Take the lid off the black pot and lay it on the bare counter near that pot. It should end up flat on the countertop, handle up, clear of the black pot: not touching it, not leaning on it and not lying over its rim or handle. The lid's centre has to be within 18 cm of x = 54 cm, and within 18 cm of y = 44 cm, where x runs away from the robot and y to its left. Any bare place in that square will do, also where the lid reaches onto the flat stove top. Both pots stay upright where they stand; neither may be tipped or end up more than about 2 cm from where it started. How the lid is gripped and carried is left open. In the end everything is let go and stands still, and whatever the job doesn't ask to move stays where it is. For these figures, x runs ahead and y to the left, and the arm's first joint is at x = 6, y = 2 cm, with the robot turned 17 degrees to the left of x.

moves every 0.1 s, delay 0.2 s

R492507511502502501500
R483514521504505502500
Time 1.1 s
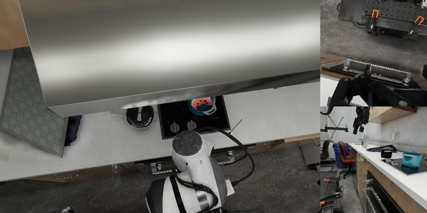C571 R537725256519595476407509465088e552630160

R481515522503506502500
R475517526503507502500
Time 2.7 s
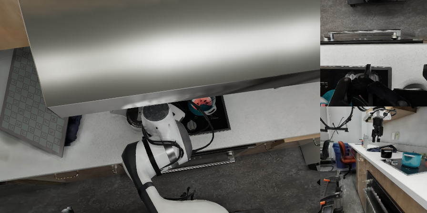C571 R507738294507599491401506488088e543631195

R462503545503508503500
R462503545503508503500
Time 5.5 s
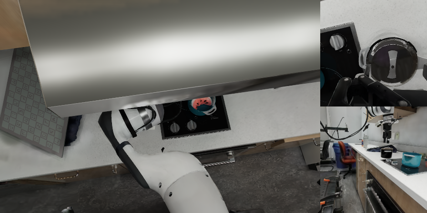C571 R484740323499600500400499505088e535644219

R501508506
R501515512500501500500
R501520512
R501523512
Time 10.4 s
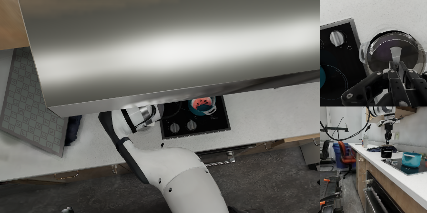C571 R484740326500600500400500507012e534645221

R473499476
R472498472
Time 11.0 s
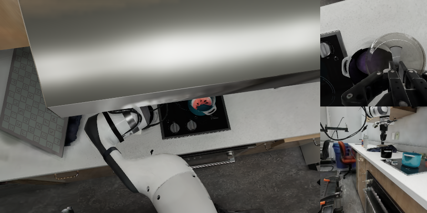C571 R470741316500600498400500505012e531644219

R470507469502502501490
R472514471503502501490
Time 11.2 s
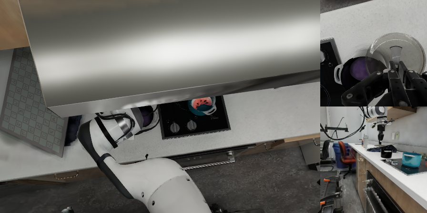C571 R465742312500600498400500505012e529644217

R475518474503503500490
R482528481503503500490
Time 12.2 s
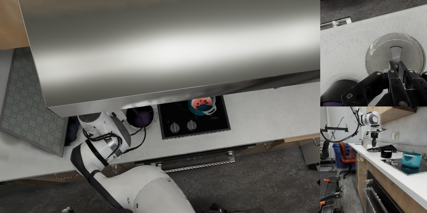C571 R455759301499600496400499506012e525646218

R499512504504501499490
R499510503504501499490
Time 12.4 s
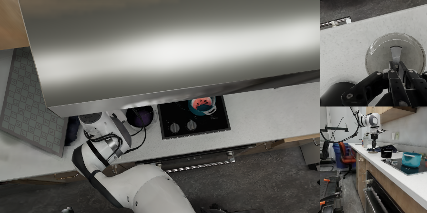C571 R455762301499600496400499506012e525647219

R499510503504501500490
R499510503504501500490
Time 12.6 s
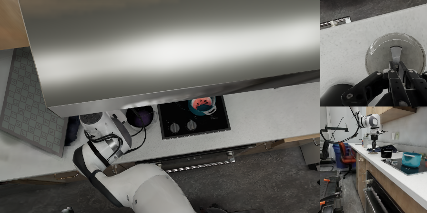C571 R455763301499600496400500506012e525647220

R499510503504501500490
R500507503504501499490
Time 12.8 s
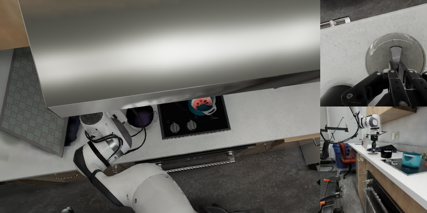C571 R455765301499600497400499506012e524648220

R500504504504501499490
R500502504504501499490
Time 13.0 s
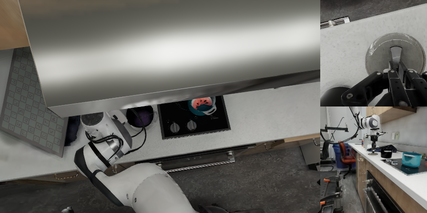C571 R455766301499600497400499506012e524648221

R499501504504501499490
R499501504504502499490
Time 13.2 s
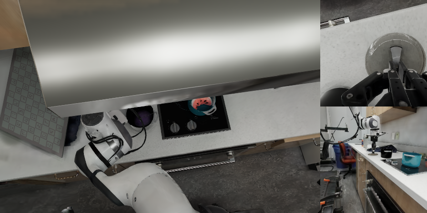C571 R455766301499600497400499505012e524648221

R499501504504502499490
R499501502503501500490
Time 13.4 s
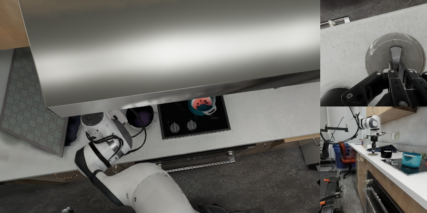C571 R455766301499600497400500506012e524648221

hold
hold
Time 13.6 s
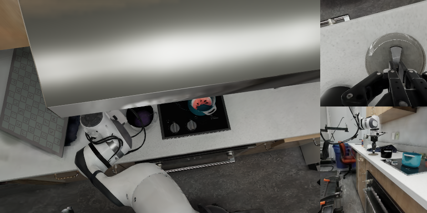C571 R455766302500600499400500507012e524648221

R501501498
R501501498
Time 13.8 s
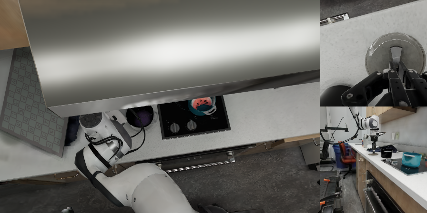C571 R454766302500600500400500507012e524648221

R501501498
R501501498
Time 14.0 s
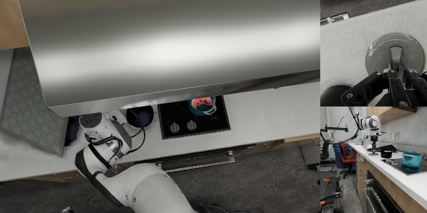C571 R454766302500600500400500507012e524648220

R501501498
R501501498
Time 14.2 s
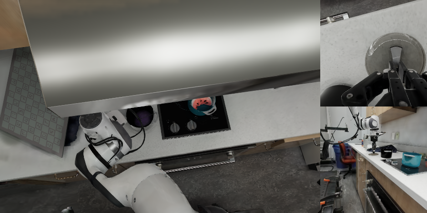C571 R454766302500600501400500507012e524648220

R501501498
R501501498499500500519
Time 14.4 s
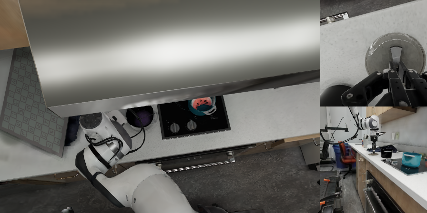C571 R454766302500600501400499507012e524648220

R501501498499500500519
R501501498499500500518
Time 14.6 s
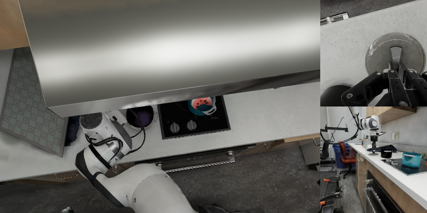C571 R454766302499600501400499507012e524648220

R500498502500500500511
R498495504
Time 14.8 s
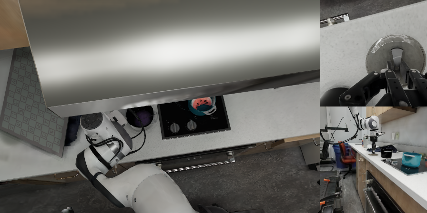C571 R455768300500600499400500506028e524648220

R498495504
R498495504
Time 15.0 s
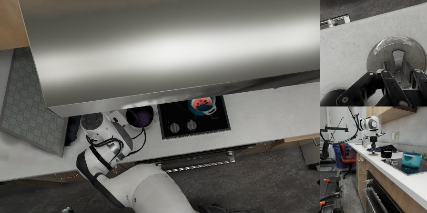C571 R455768301500600499400500507031e524648220

R498495504
R499496503
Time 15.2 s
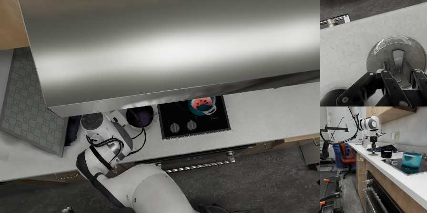C571 R455767301500600500400500507031e524648220

R500497501
hold
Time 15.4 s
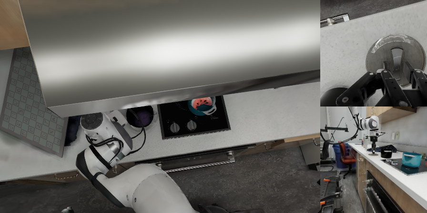C571 R455767301499600500400499507031e524648220

hold
R501486499499500499540
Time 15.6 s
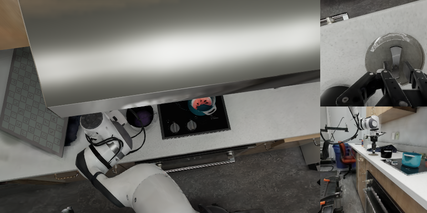C571 R454766302499600500400499507031e524648220

R501472499499500499540
R501452498499500499540
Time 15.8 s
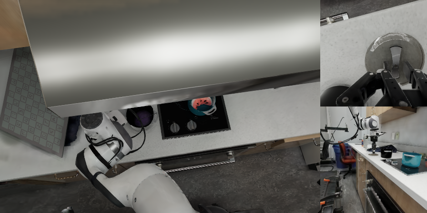C571 R454766302499600500400499507032e524648220

R501438497499500500540
R501451496499500500537
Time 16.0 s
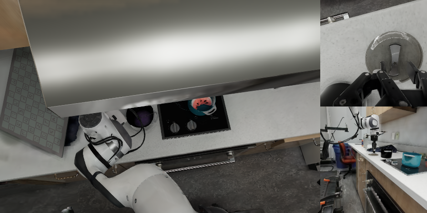C571 R454763303500600501400500507046e525647220

R501470494499500501529
R500490493498500501520
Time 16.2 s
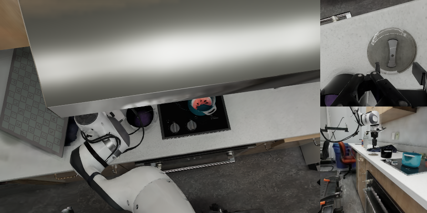C571 R455752303501600502400500507068e526644216

R500502493497500501511
R500505493497500501500
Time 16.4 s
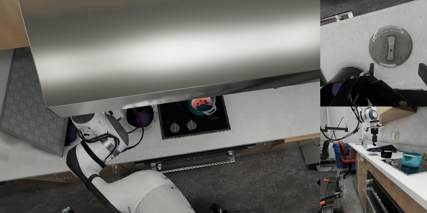C571 R455748303501600503400500507081e527643215

R500505494497500501500
R500504495
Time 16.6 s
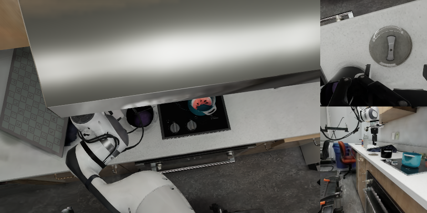C571 R455748303501600503400500507088e527643215

R500502497
R500501499
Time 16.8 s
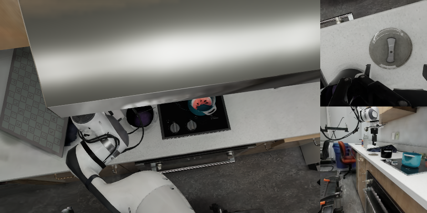C571 R455749302500600501400500508087e527643215

hold
hold
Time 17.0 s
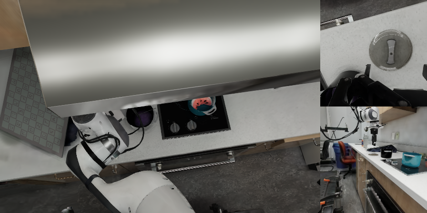C571 R455749301500600500400500508087e527643215

hold
hold
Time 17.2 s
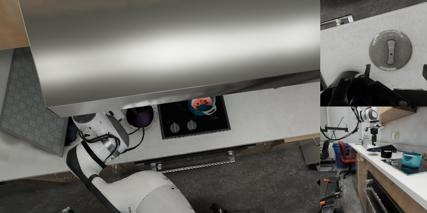C571 R455749301500600500400500507087e527643215

hold
hold
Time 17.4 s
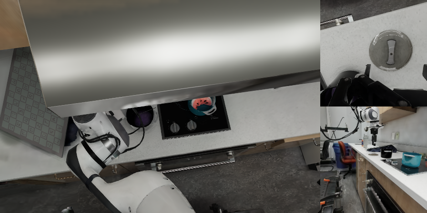C571 R455749301500600500400500507087e527643215

hold
hold
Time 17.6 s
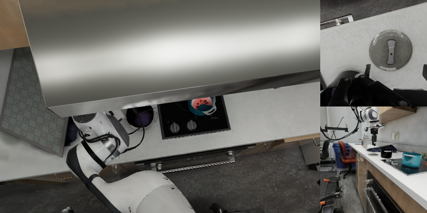C571 R455749301500600500400500507087e527643215

hold
hold
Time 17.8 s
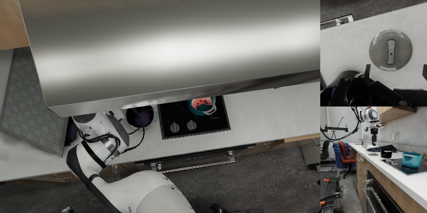C571 R455749301500600500400500507087e527643215

hold
hold
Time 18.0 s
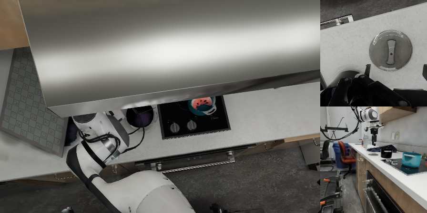C571 R455749301500600500400500507087e527643215

hold
hold
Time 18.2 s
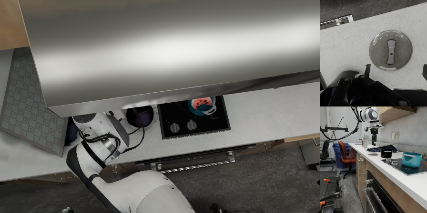C571 R455749301500600500400500507087e527643215

hold
hold
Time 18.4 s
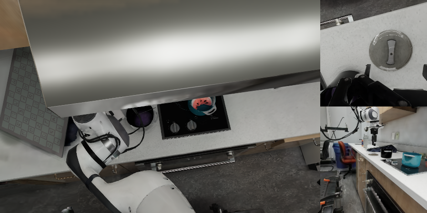C571 R455749301500600500400500507087e527643215

done
